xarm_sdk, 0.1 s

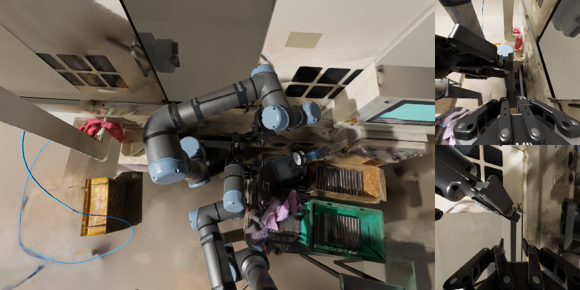R 211 231 395, 31 85 -42, -15 -40 -91, 48. L 274 227 385, -50 18 -84, 34 94 0, 16. Camera 57 -24 1258, 8 27 -96, 96 -28 0
right.set_servo_cartesian([210.8, 231.3, 394.9, -115.0, 0.2, -20.2])
right.set_gripper_position(469)
left.set_servo_cartesian([274.3, 226.9, 385.0, 179.7, -32.3, 160.4])
left.set_gripper_position(151)

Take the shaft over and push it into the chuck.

right.set_servo_cartesian([196.8, 163.0, 420.0, -116.5, -0.2, -20.7])
right.set_gripper_position(465)
left.set_servo_cartesian([251.0, 252.7, 386.7, 179.8, -32.3, 160.3])
left.set_gripper_position(4)
